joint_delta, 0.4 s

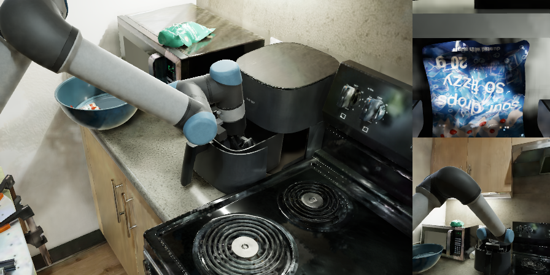R joints -201 -52 88 -136 -85 155, 724 -116 57, 18 2 -98, -7 100 0, 85. Camera 123 -902 787, 44 70 -56, 85 -53 0

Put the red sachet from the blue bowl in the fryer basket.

R506445411720463503501
